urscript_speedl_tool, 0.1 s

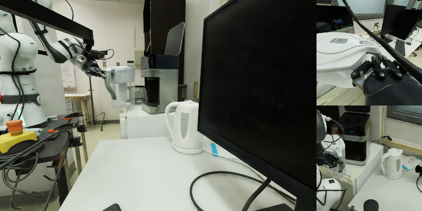R -294 -3 815, 80 42 -43, -46 -4 -89, 27. Camera 221, 0 19 98, 100 0 0

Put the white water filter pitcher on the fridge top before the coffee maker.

speedl(in_tool([0.001, -0.030, 0.009, 0.11, 0.01, -0.06]), a=5)
rq_move(254)
